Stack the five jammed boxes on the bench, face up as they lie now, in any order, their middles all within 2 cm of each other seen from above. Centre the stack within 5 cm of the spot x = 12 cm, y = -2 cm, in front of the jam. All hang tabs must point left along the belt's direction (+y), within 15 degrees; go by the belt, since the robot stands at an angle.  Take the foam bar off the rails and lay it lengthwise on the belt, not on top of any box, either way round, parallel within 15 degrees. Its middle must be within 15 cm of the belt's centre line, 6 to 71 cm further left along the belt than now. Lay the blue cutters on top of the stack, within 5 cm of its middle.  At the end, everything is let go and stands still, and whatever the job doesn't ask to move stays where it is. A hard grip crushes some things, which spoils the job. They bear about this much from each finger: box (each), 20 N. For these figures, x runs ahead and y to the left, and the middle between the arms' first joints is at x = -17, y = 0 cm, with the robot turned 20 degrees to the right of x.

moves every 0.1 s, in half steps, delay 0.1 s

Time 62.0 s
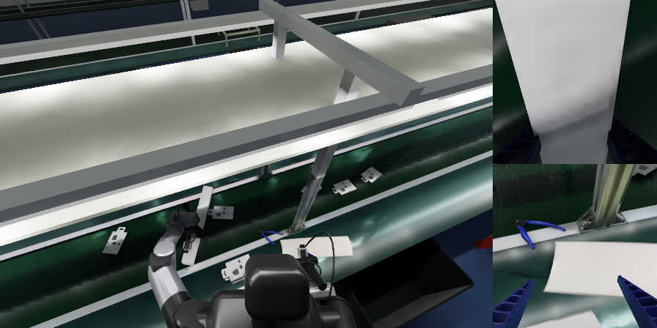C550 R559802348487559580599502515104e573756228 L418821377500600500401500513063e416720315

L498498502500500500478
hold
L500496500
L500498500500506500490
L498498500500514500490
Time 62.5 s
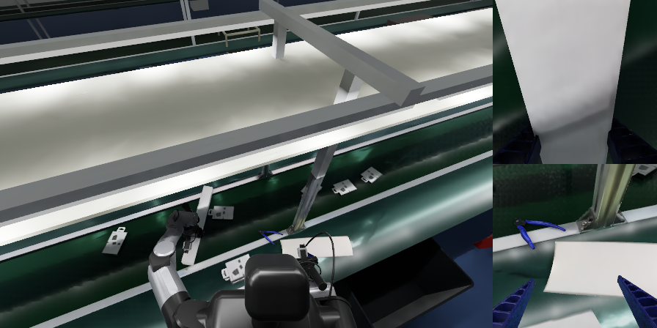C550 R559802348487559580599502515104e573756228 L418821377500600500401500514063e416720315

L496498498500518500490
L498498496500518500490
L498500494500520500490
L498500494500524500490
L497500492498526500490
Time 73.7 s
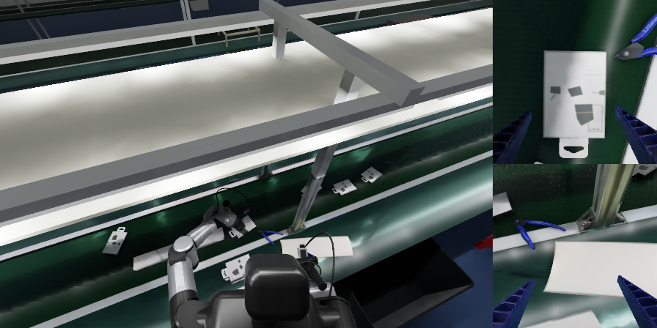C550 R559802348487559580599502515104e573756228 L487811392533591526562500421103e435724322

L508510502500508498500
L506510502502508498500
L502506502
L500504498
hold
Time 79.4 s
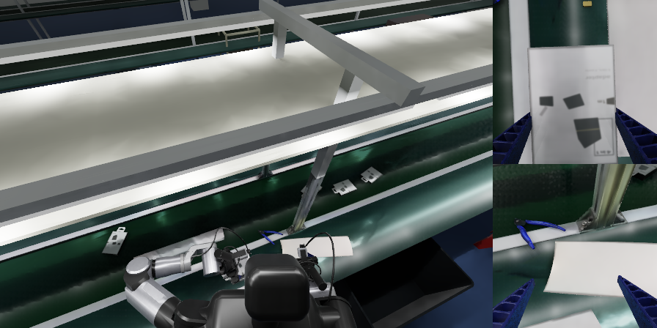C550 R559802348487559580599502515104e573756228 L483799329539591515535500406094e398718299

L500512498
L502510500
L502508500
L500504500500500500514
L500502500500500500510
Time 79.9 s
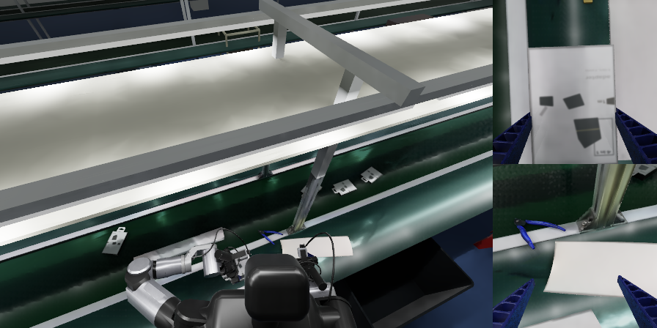C550 R559802348487559580599502515104e573757228 L483802329539591515535500406096e398719299

L500500500500500500507
hold
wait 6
R483506515490494497492 L500478500
R464512528480486497492 L500454500
R453508541478482497484e547530607 L474450498
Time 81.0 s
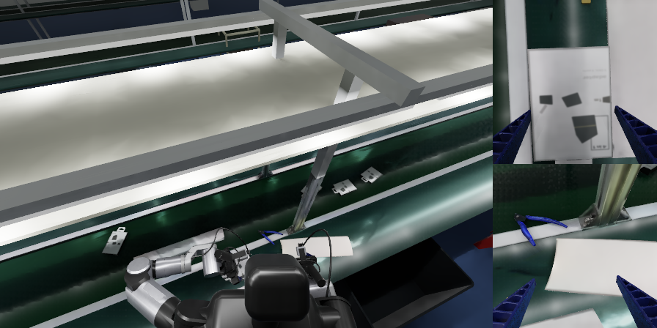C550 R556803350484565574598501519097e575759235 L483798329539591514535499406103e396716298

R453512539476482495484e553522618 L448460491
R464508532482486493484 L451476489
R466508528484488495484 L449484487
R466512526482488495484e516502589 L437486484
R462510532482486493484e516496599 L429488484
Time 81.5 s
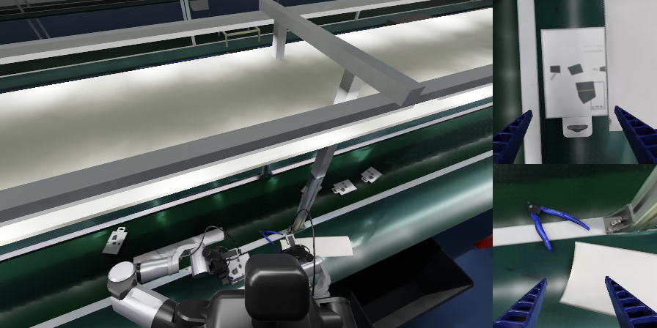C550 R546806358479578559595502531067e581763259 L469791326539591515535500406103e390704290

R477506521488490493484 L455492489
R475506520488490495484 L453494489
R471514522482488493484 L441492484
R462510532481486491484 L425492483
R475506520486490495490e500482566 L449496489
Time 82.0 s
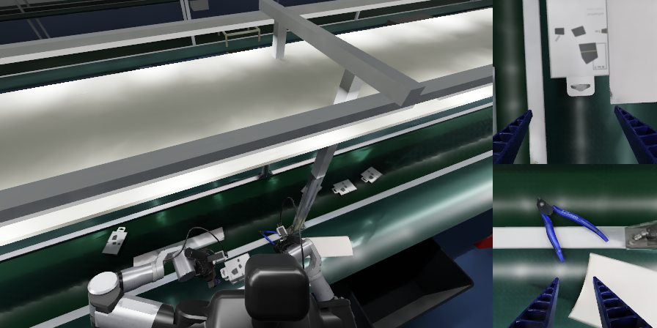C550 R540809363479586547592501540041e580761277 L457789323540590515534500406103e385691280

R475506522488490495500e500478564 L448496491
R474514524485488489500 L439494484
R464510528483486489500 L427494485
R475508518488490493500 L451496489
R477508521488492493500e488468557 L460498492
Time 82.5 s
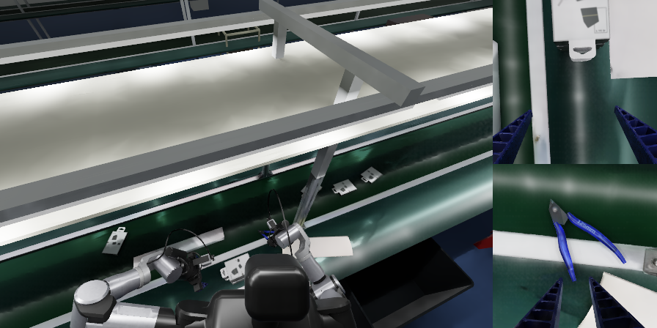C550 R532811370482593532587500549034e575755296 L441787319540591515535500406103e386678271

R475512518487490491500e484460565 L462496492
R478506525489490489500 L458498493
R485506513490494493500 L472498494
R485504511492494496500 L478498495
R487506509492494496500 L480498497
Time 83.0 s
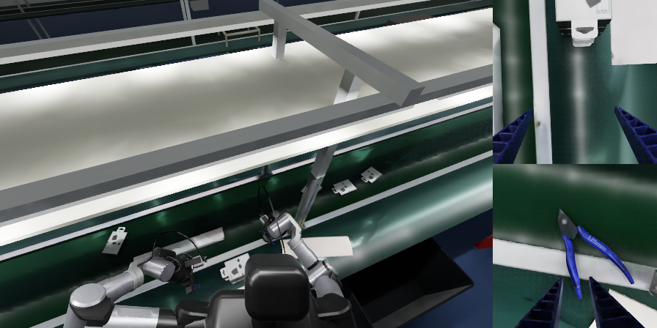C550 R527813373485596523584500555034e570748307 L435786318540591515535500406103e387674268

R485504509494496496500e490472529 L478500497
R492504507496496498500e500474526 L484500497
R500504508496496496500 L486498497
R496504506496496496500 L486498497
R490502507496496498500 L486498499
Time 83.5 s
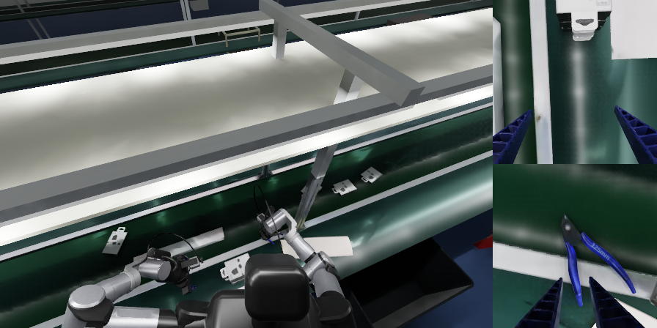C550 R525814375487598518582500558034e568743313 L431786317540591514535500406103e387672266

R490502507496496498500 L486498499
R494502504 L490498499
Re503488510 L494500500
Re505490508
R504500502
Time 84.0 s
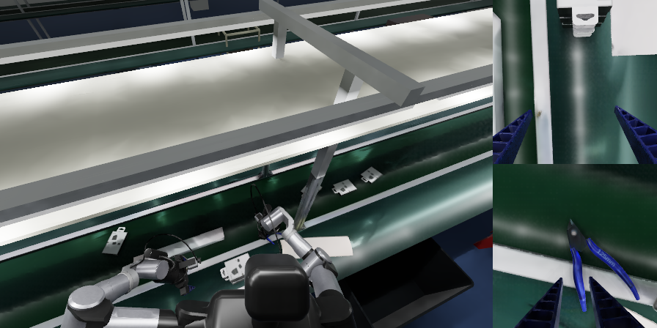C550 R523814376488598515580500560034e565740315 L429786316539591514535500406103e388671266

hold
hold
hold
hold
R502512496500498498500
R504524492500494498500
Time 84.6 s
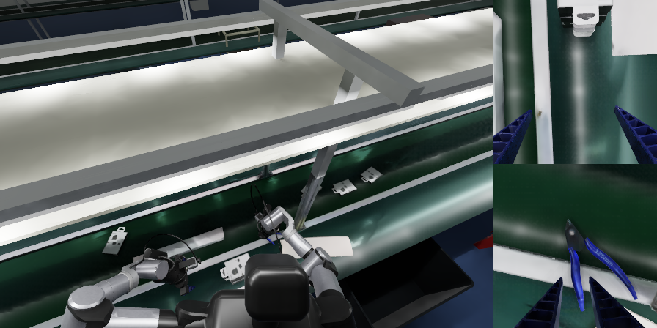C550 R523815376489598516580500560034e565740315 L429786316539591515535500406103e388671266

R504530494
R504530496
R502522498
R502516498
R500506500500500500492e504492506
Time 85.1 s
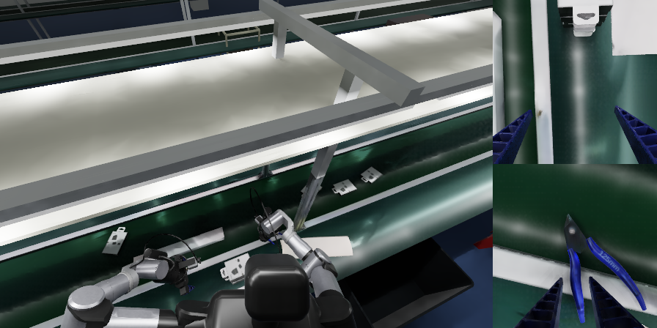C550 R524821376489598515579499562034e565741314 L429786316539591515535500406103e388671266

R500502500500500500492e506492506
R502498502500498500484
R500500500500500500484
R502500502500500500486
R502500502500500500490
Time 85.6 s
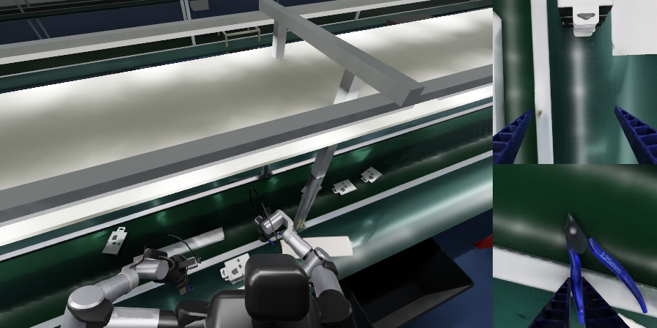C550 R524821375488598515578500562014e565741315 L429786316539591515535500406103e388671266

R502500500500500500494
R500500500500500500494
R500486500500500500494
R498472500
R498436502
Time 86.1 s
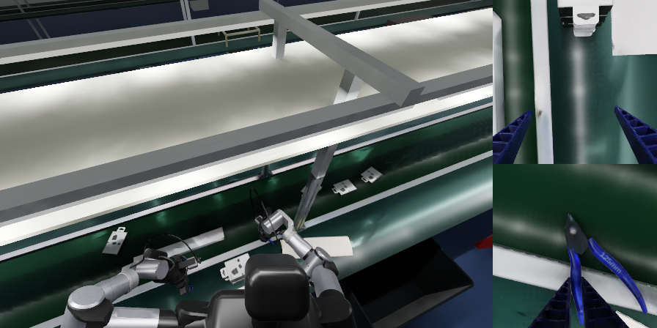C550 R524819375489598515579500562014e566740315 L429786316539591515535500406103e388671266

R496406502
R496434506
R494478504
hold
hold
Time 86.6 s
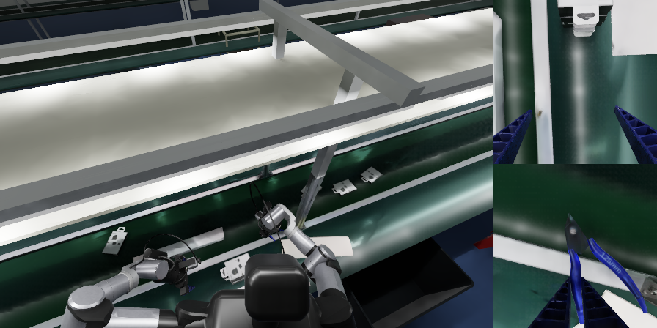C550 R524807376489598515578499562014e569737317 L429786316539591515535500406103e388671266

hold
R495480492500492500490
R489460485502484500490
R472450470504478502490
R459452453504474502490
R451468445504472502490e516494501
R453478445504474502490e516490503
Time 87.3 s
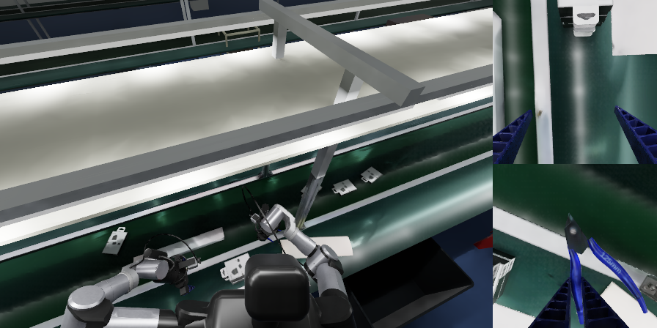C550 R517797366484598514566500576014e571737317 L429786316539591515535500406103e388671266

R457482447504474500490
R472488466502484502490
R470492464502484502490
R463492452502480502490e505488508
R452490441504476502490e501482512
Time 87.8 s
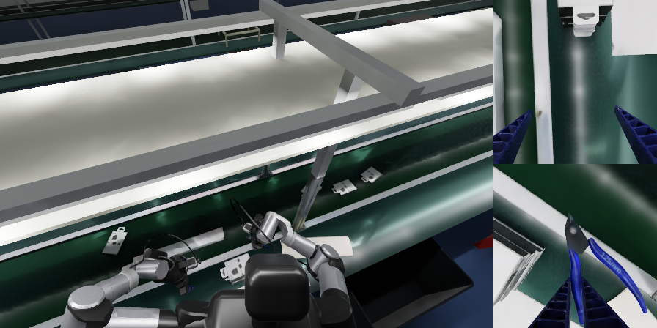C550 R507794354480597513551499586014e572736317 L429786316539591515535500406103e388671266

R474492468504484500490
R470494464502484502490
R461492453502478502490
R450492441502474502490e485486513
R470494464502484502490e495476516
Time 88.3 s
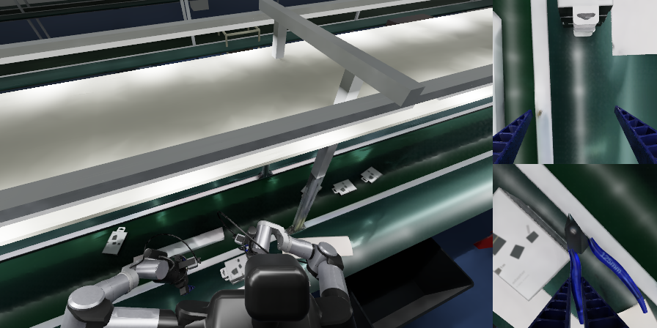C550 R498792342477597511535498594014e571735318 L429786316539591515535500406103e388671266

R472494466504484502490
R465496454502480502490
R455496445502476502490
R474496470502486500490e487482511
R477498477502488502490e491480513
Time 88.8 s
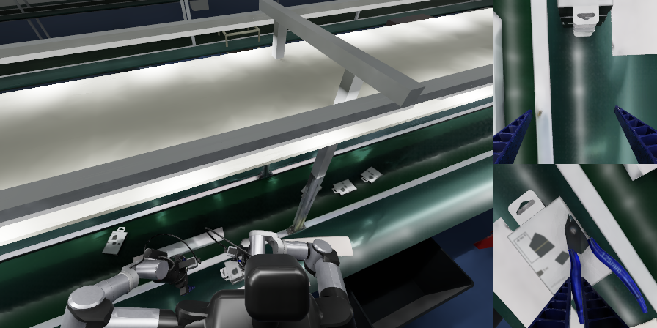C550 R490792333474596508522497598014e568733320 L429786316539591515535500406103e388671266

R479500477502488502490
R478504471502488500490
R485502483502492500490
R489504489500494502490e496488508
R491506489500494502490e498486508
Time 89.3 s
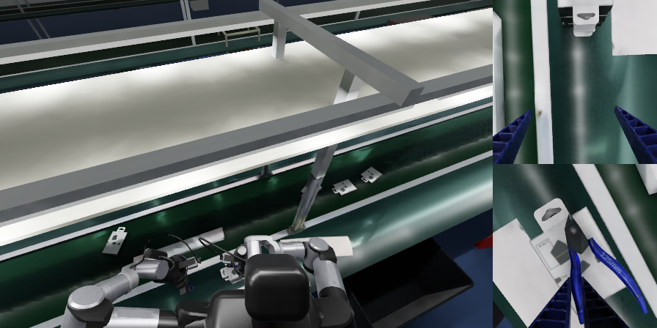C550 R486792327472596507513497599014e565731322 L429786316539591515535500406103e388671266

R493508490502494500490
R494504494
R496506498
R498508502
R498512500
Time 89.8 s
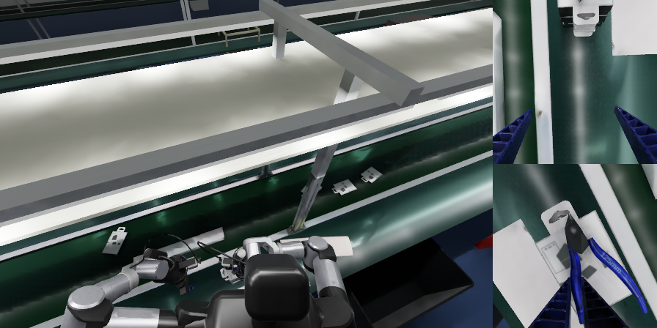C550 R485794325472596507511496599014e565730322 L429786316539591515535500406103e388671266

R498512502
R498510500
R500506502
R498504500500498500520
R498502502500498500520
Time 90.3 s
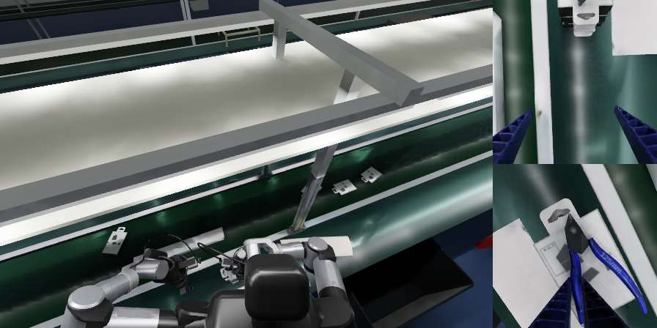C550 R485796325472596507510496599016e565731322 L429786316539591515535500406103e388671266

R500500502500500500516
hold
hold
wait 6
R500486500
R500472500
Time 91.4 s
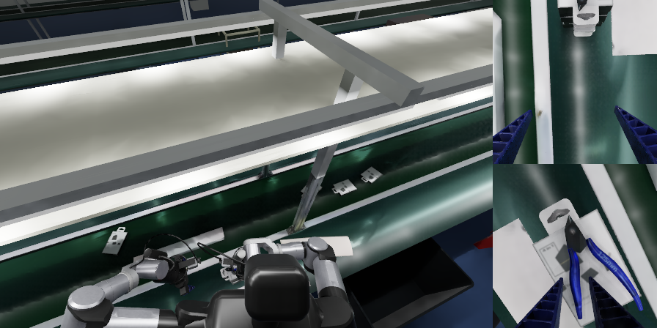C550 R485795325472596506510497599033e565730322 L429786316539591515535500406103e388671266

R500454502
R502444502
R510440507502500500540
R517440509502500500540
R525450514502500502533e527454518
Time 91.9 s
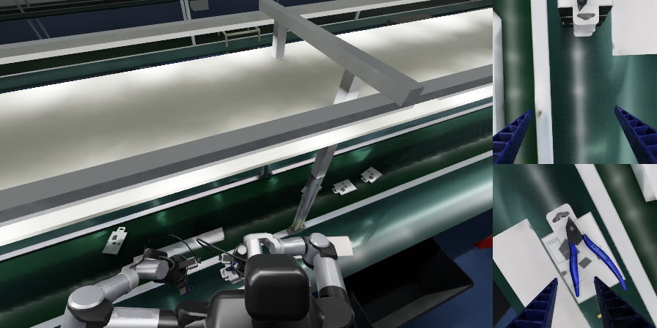C550 R486784326472596506510497599056e565725324 L429786316539591515535500406103e388671266

R529460514502500502514e535452514
R519480509502500500505
R504494502
hold
hold
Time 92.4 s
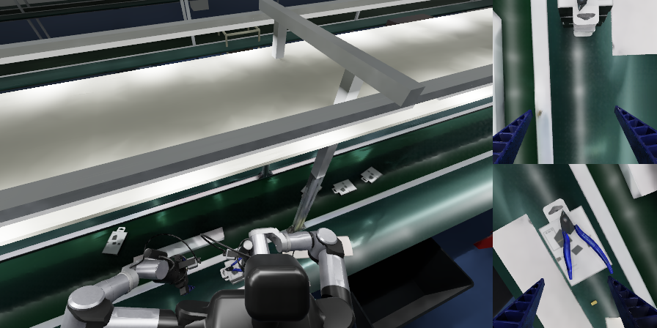C550 R491777328472596507511496599080e570719327 L429786316539591515535500406103e388671266

hold
hold
hold
hold
hold
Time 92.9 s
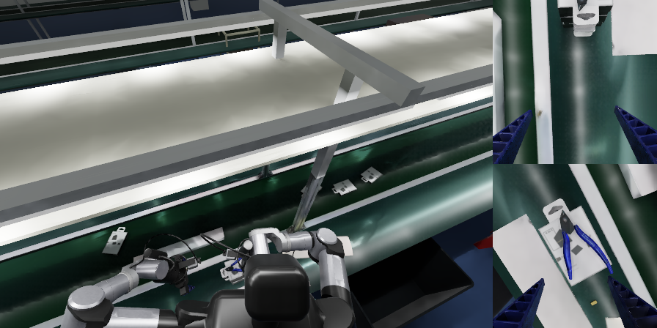C550 R491777328471596507511496599080e570719327 L429786316539591515535500406103e388671266

hold
hold
hold
hold
hold
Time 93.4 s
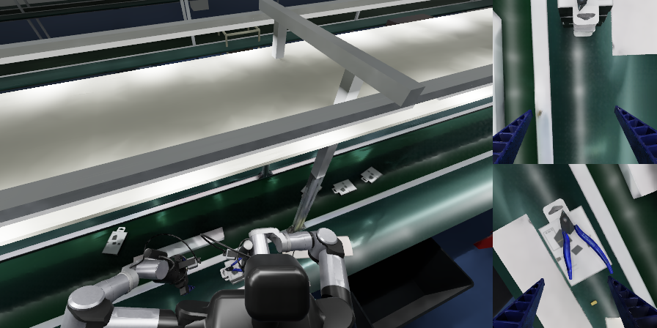C550 R491777328471596507510496599080e570719327 L429786316539591515535500406103e388671266

done
